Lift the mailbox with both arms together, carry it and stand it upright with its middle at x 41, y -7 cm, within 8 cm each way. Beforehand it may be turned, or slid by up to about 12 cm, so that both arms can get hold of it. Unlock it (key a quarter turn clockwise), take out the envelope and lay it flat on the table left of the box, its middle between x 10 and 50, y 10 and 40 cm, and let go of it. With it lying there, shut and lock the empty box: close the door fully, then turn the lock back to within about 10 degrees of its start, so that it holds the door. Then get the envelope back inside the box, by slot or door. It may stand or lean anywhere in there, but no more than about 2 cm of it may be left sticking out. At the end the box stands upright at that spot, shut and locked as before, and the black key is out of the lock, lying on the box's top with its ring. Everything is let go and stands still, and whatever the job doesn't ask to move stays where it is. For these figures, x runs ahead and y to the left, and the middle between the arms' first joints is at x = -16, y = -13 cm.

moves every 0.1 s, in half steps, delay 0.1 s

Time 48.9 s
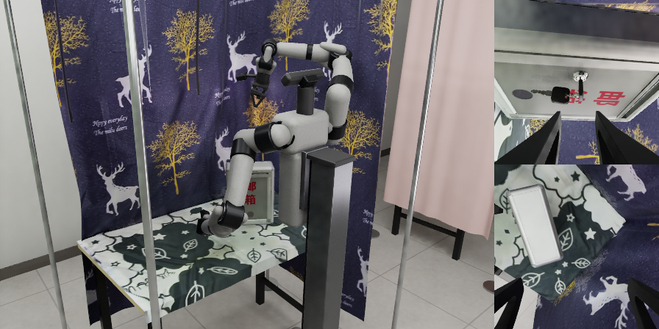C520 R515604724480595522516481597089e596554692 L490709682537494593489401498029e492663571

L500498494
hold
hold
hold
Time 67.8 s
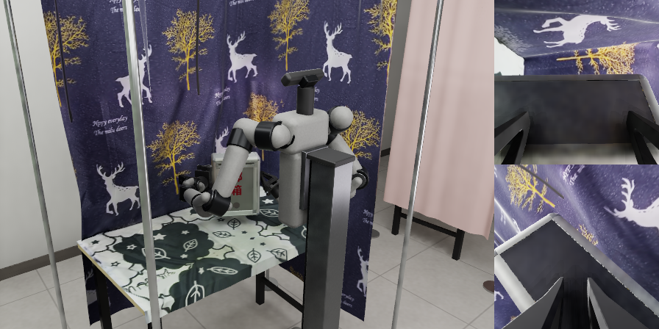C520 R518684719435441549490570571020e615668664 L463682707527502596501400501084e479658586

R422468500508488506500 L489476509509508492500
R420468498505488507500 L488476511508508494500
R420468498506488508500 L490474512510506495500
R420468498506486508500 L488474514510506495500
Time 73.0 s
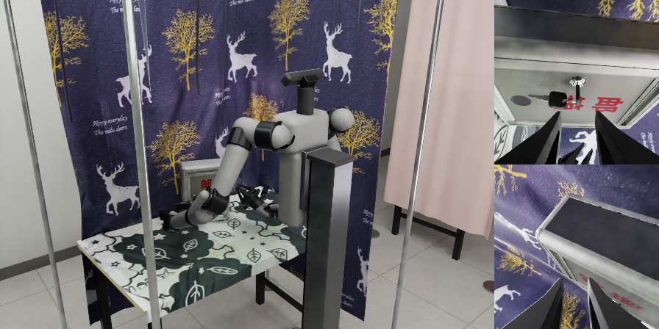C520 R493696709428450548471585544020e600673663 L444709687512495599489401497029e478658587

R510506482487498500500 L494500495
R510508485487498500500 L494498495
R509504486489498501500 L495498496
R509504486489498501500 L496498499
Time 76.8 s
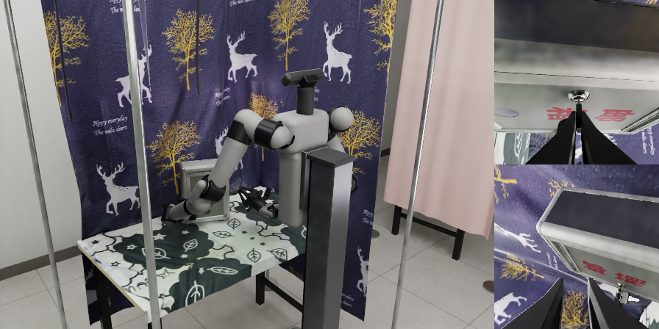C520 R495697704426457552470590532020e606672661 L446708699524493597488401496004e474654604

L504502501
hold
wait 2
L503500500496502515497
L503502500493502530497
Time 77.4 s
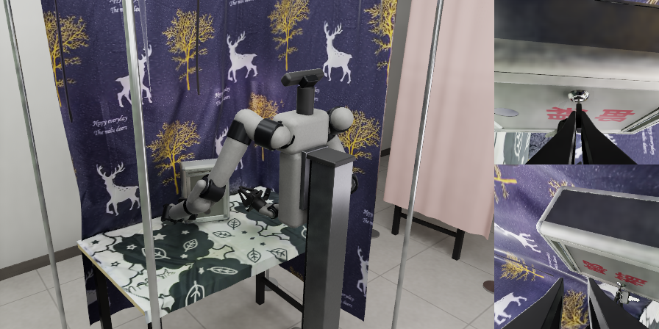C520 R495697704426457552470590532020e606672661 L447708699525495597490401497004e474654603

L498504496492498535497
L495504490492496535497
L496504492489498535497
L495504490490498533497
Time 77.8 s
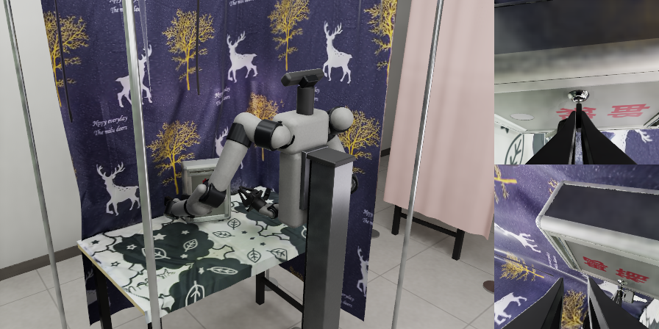C520 R495697704426457552470590532020e606672661 L448708700525507597515401503004e475656595

L495504490490500536497
L495506490492498535497
L495506490490498536497
L495506490489498535497
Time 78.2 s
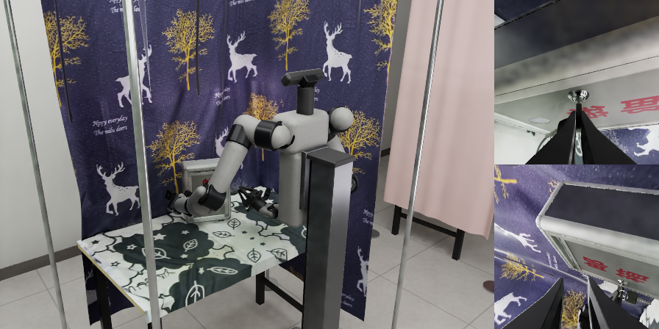C520 R495697704426457552470590532020e606672661 L448708700522519596539409510004e475655589

L495506490489500535497
L496506492492500535497
L496506492492498535497
L496506492489498535497
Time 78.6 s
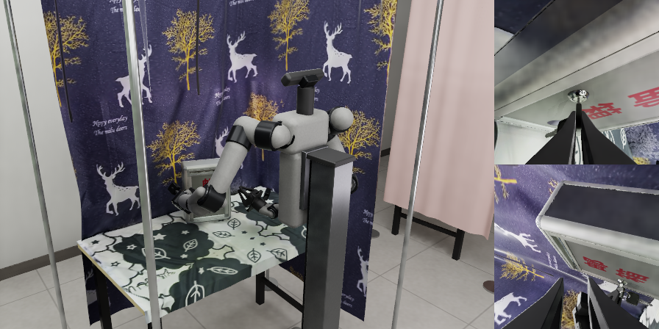C520 R495697704426457552470590532020e606672661 L448708700515531594562423515004e475654585

L496508492489500535497
L495508490489500535497
L495508490490498533497
L495508490490498533497
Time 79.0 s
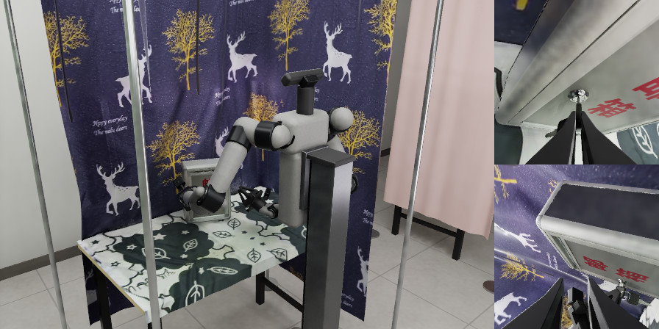C520 R495697704426457552470590532020e606672661 L448708700506540592579442520004e475654583

L495510490489498535497
L493510489489498535497
L495510488489500535497
L495510488487500534497
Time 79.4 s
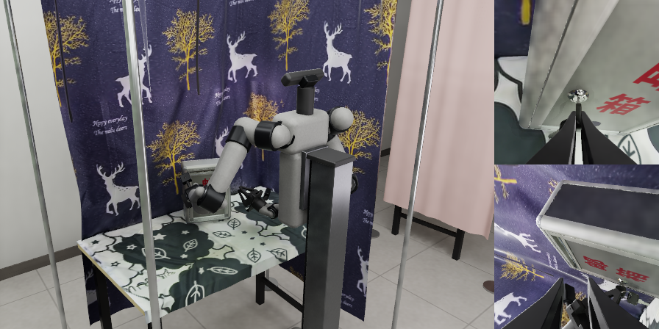C520 R495697704426457552470590532020e606672661 L448708701494545589591466523004e475653582

L493510489487498534497
L492510488487498534497
L499510476492488519497
L507512464496476505497e535526474
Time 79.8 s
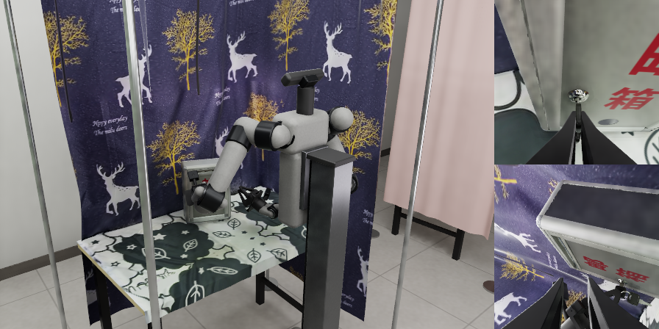C520 R495697704426457552470590532020e606672661 L448708700482548586596490526004e476654581

L512512458497470500497e549538470
L515514458497470497497
L517512462497472497497
L513512466497478497497e591560485
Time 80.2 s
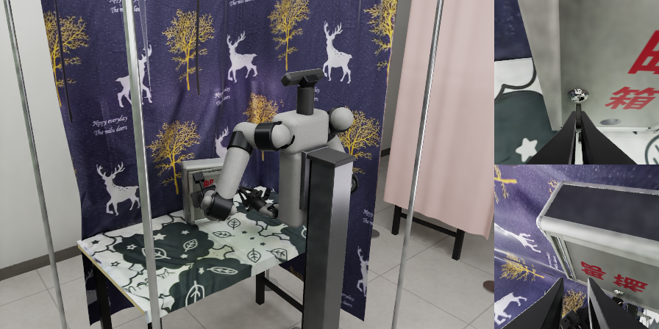C520 R495697704426457552470590532020e606672661 L451708694465549580589492544004e484660578

L510514472497480497497
L507514482498488496497
L507512485500492497497
L509512484498492499497e558526502
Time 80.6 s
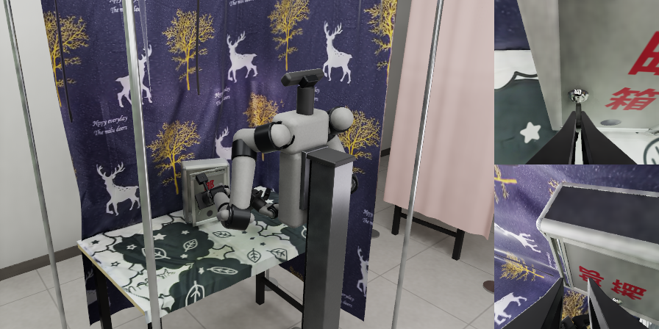C520 R495697704426457552470590531020e606672661 L453708691456549575584492554004e498669577

L511514481497488497497e571530505
L508514481498488496497
L510512482498488496497
L506512487498494496523e541512504
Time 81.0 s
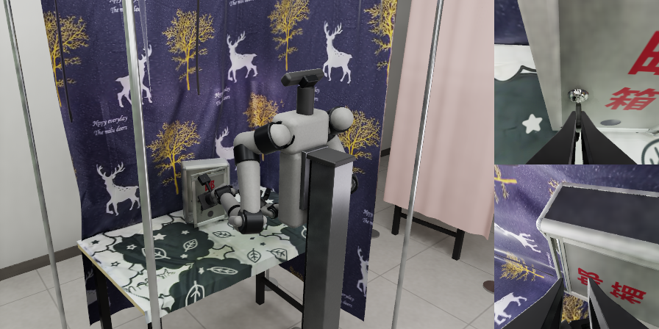C520 R495697704426457552470590531020e606672661 L455708689450548572579492560004e508673578

L503512490498498496523
L496508492498500499517
L493500496
L493502496
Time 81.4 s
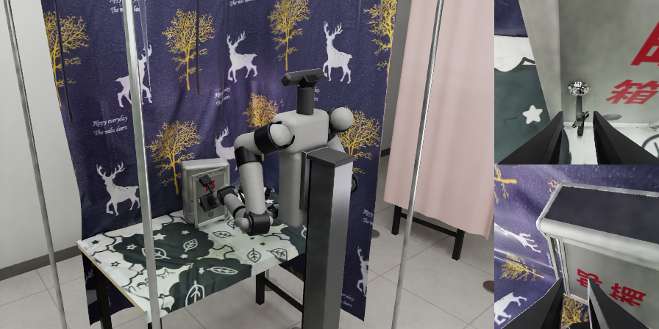C520 R495697704426457552470590531020e606672661 L456710688449550570578491563025e513674579

L494500498
hold
hold
hold
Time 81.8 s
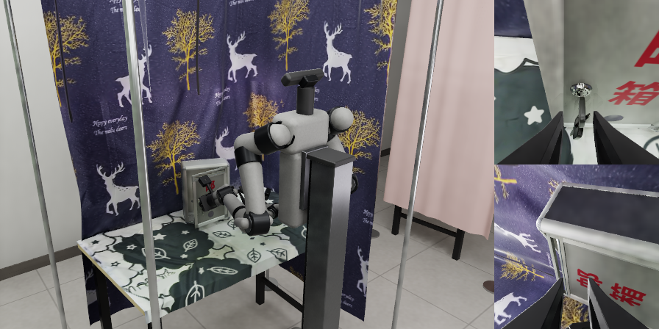C520 R495697704426457552470590531020e606672661 L456710687449550570578492563025e513674579

hold
hold
hold
hold
L511490483
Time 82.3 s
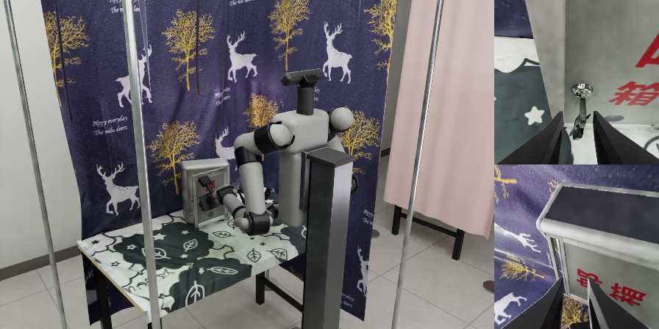C520 R495697704426457552470590531020e606672661 L456710687449550570578492563025e513674578

L521478466501502498500
L518478463502504491500e544500472
L507486470503506484500e549504489
L494488482508506475500
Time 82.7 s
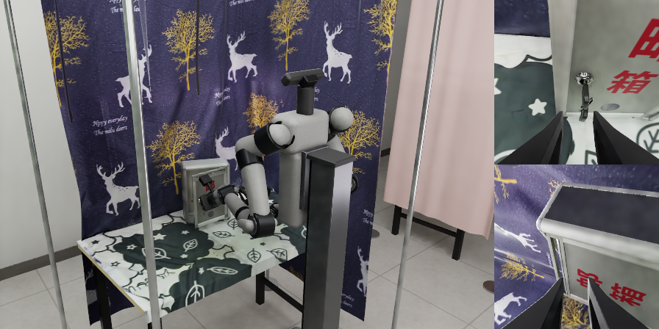C520 R495697704426457552470590531020e606672661 L458706682453551572579488561025e517673574

L484488491510508472500
L474488497512510471500
L473486501514512468500e482506524
L467484501514512468496e471504528
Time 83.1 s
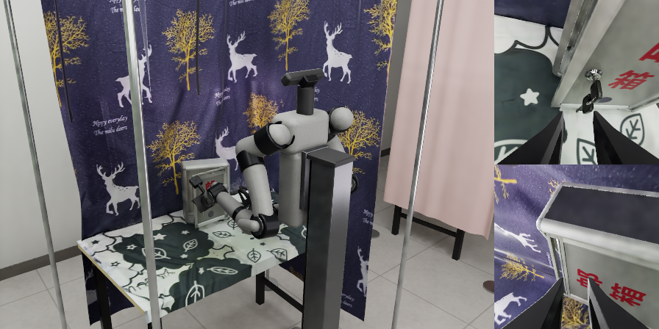C520 R495697704426457552470590531020e606672661 L455705678469555578578468554025e519674574

L469488500511512468500
L467486501511514468500
L466484503513514469500
L466484500513512469500
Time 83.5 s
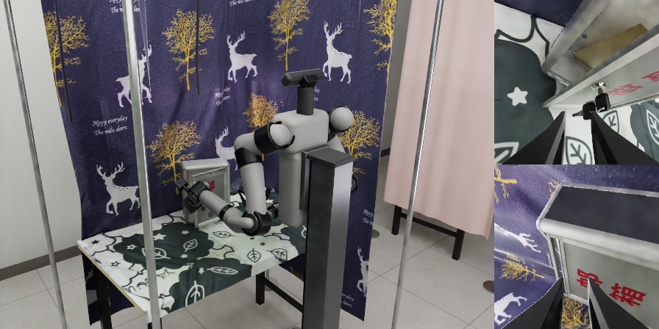C520 R495697704426457552470590531020e606672661 L448703677489553584571445544022e511674579

L466486500511512468500
L466486500511512468500
L466484500513514469500
L470482511513514469495
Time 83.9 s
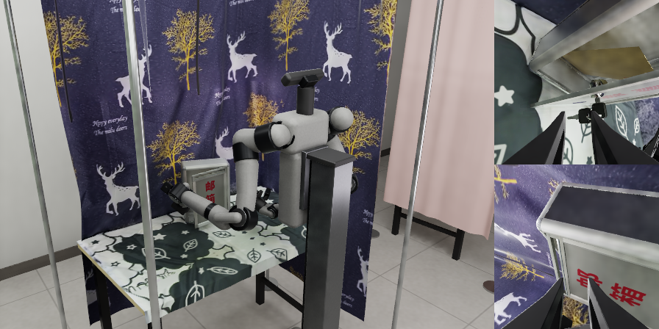C520 R495697704426457552470590531020e606672661 L442701677509545589558425532022e500671583

L472482518510512469495
L481478539510514469500
L490480555511514468500e422452539
L497478563512512471500e431452544
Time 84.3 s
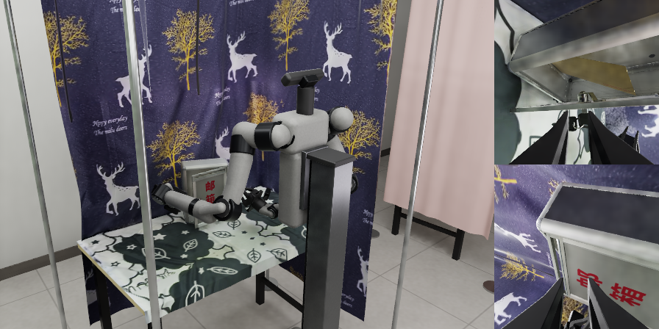C520 R495697704426457552470590531020e606672661 L438700681526534591540411522016e487665589

L495478561511510475500
L508482556509508484500
L521486549506508490500
L534490528505506494500
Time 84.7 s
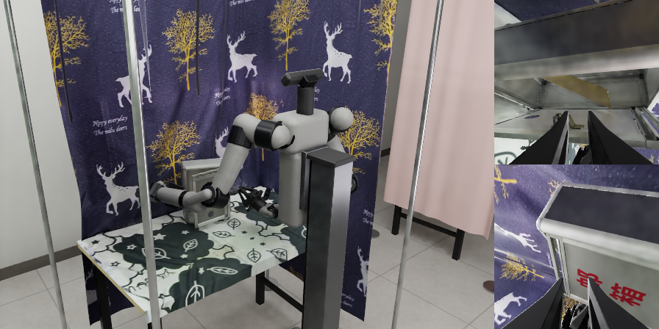C520 R495697704426457552470590531020e606672661 L438696691536523591526404514016e477659597

L539500507
L535502483
L536506470
L538508464e526518451
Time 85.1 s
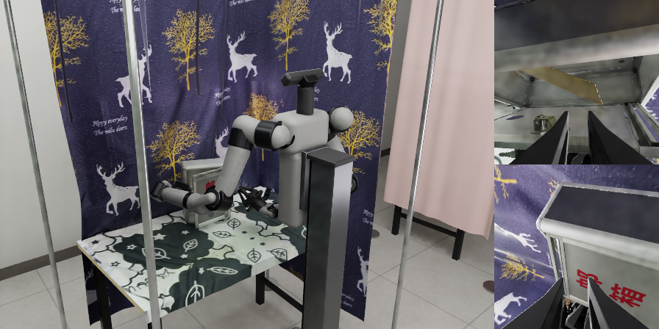C520 R495697704426457552470590531020e606672661 L445695692538520590525404511016e481662596

L541508464e524514447
L538510467
L533508473
L526506478
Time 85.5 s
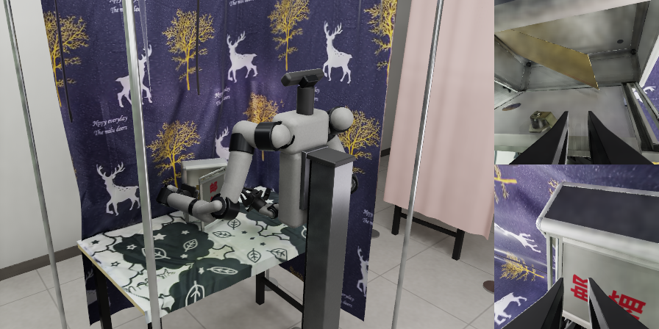C520 R495697704426457552470590531020e606672661 L452695686538520590524404511016e486665588

L517504489e502498476
L515504492e498494475
L513504490
L516504490
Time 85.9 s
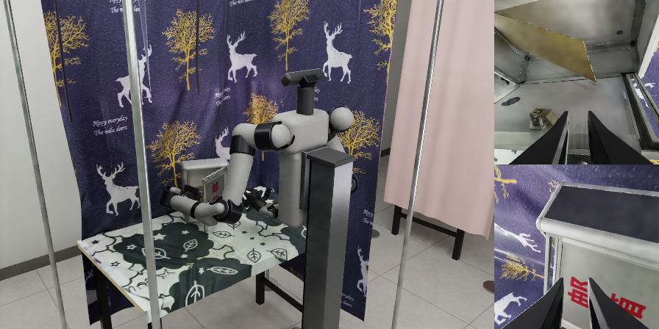C520 R495697704426457552470590531020e606672661 L456695683538519590524403511016e489666584

L515506492
L512502492
L512502492e501496480
L510502495e498494480
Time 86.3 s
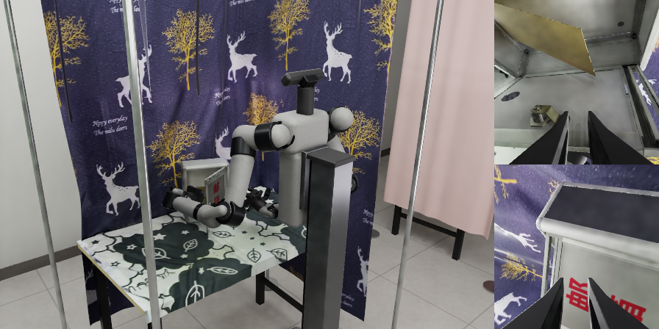C520 R495697704426457552470590531020e606672661 L458695681538519590524403511016e491666581

L507504495
L506504500
L504502501
L503502503
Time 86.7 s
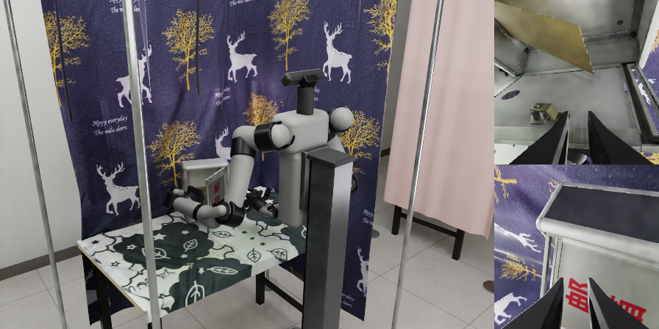C520 R495697704426457552470590531020e606672661 L459695681538520590524404511016e490666579

L503502503
hold
hold
hold
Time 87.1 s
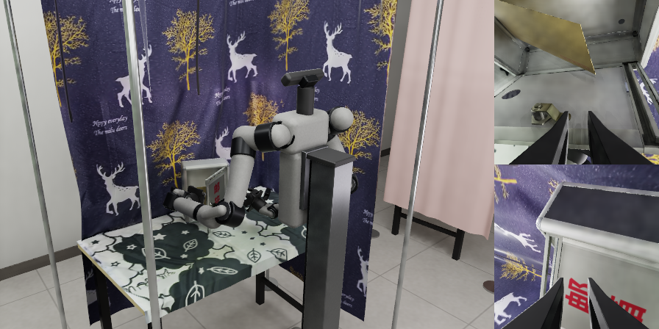C520 R495697704426457552470590531020e606672661 L459696681538520590524404512016e491666580

L490498518496490489511
L479496534494480476511
L477494543495476472517
L475490545496478473512
L480492549497480476515e492500525
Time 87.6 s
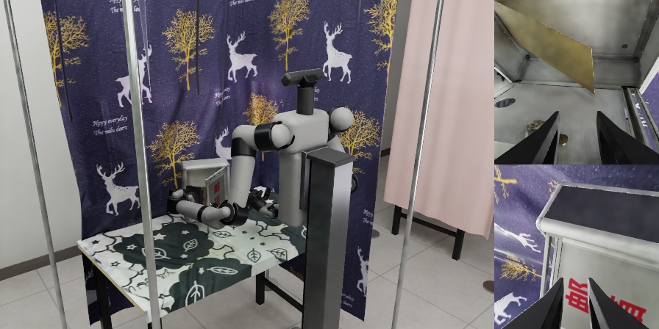C520 R495697704426457552470590531020e606672661 L456696686529520593508402519034e493669586

L486498551495484481509e483492514
L495506546496492489505
L493508539498494496500
L500504531
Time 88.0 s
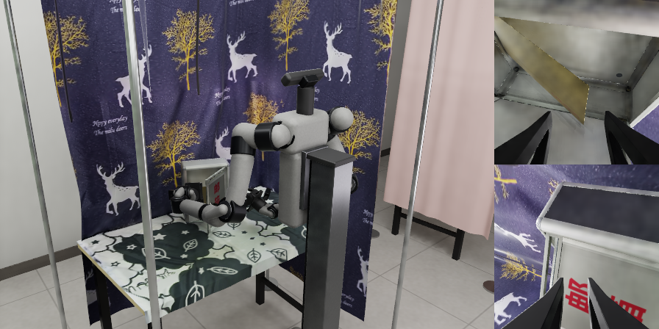C520 R495697704426457552470590531020e606672661 L454696696522519596494402521045e491669590

L504506527e479488500
L501508524e474484497
L500506518
L494502513
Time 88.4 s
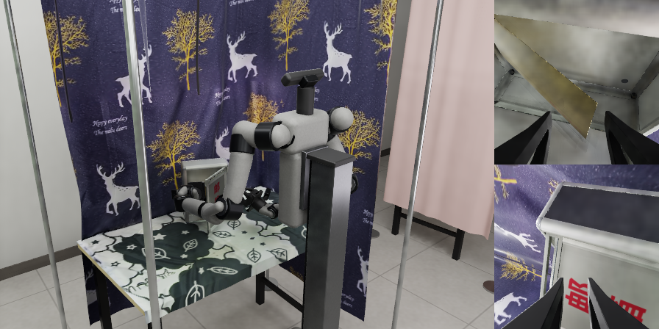C520 R495697704426457552470590531020e606672661 L456697701522519596493403522045e489667592

L501504514
L503506515e484490500
L501504517e482486500
L498502512
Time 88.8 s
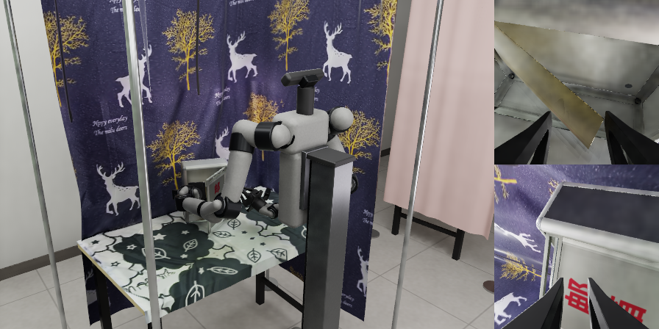C520 R495697704426457552470590531020e606672661 L457699704522520595493403522045e488666594

L491500508
L498498506500500500460
L500500503500500500460
L499500502502500501470
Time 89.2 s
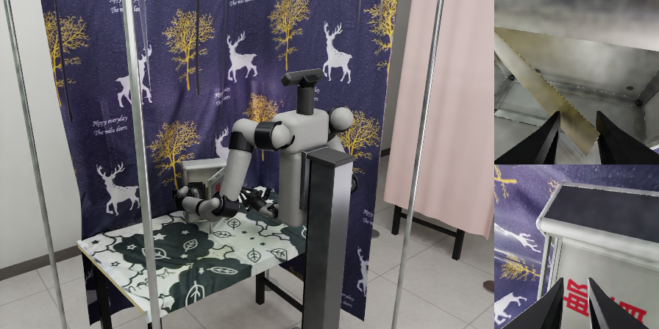C520 R495697704426457552470590531020e606672661 L456699705522520596493403522021e486665594

L499500502502500501490
hold
hold
hold
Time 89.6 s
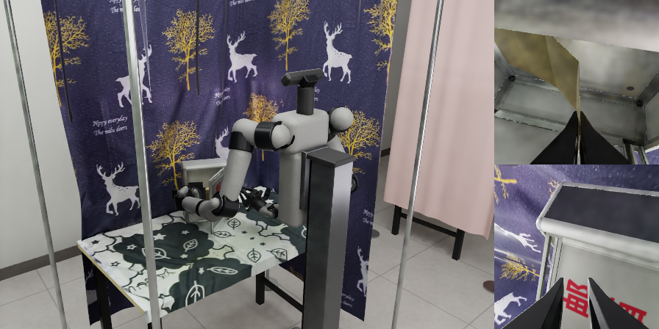C520 R495697704426457552470590531020e606672661 L456699705522520596494403522001e486665594

hold
hold
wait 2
L499486489
L498472477
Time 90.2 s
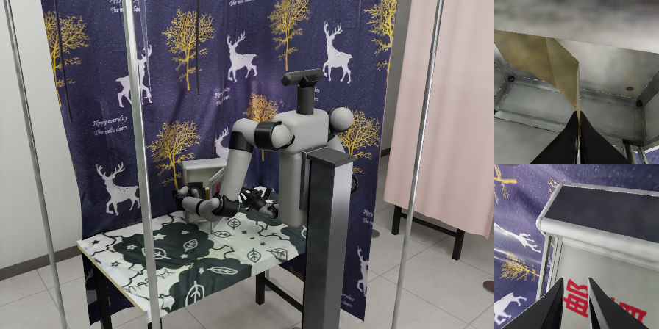C520 R495697704426457552470590531020e606672661 L456699705522519596494402521001e486665593

L493470462500508500500
L491488448498514499500e468472463
L491494440497516500500e463466461
L493492437499518502500
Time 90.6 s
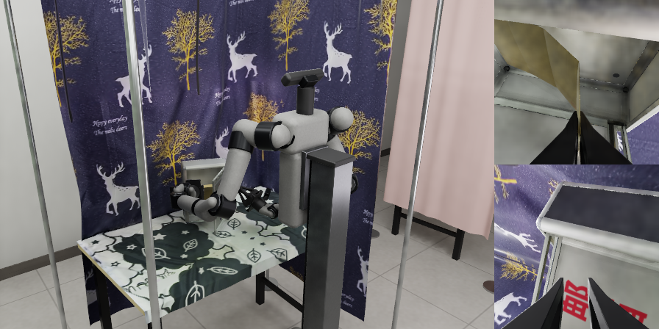C520 R495697704426457552470590531020e606672661 L455694698528518594494402521001e483662589

L493490434502518501500
L490494428502514501500
L492500425502508501500
L498506425500506500500
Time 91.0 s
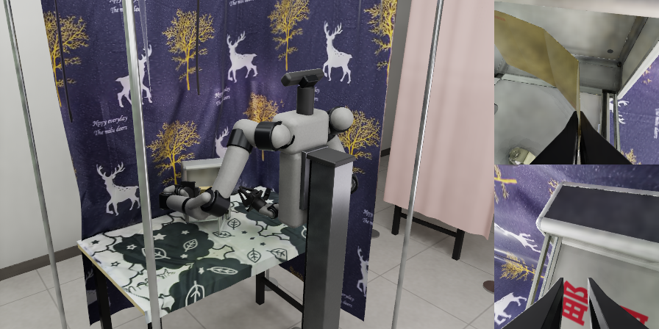C520 R495697704426457552470590531020e606672661 L453690686538516591498402519001e479657582

L507512451
L499506457
L498500456
L493500452
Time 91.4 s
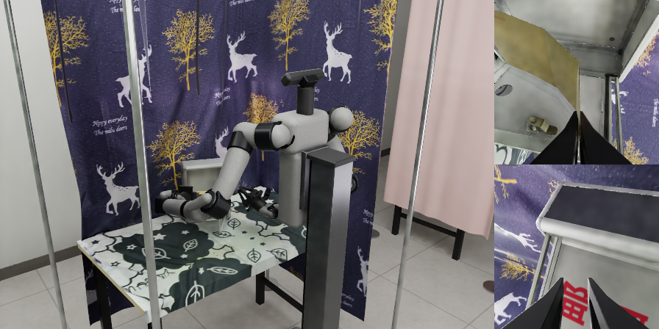C520 R495697704426457552470590531020e606672661 L452691676540516590498402518001e479656576

L502506470
L501502477500504500500
L497498476e492484485
L489500475e490480481
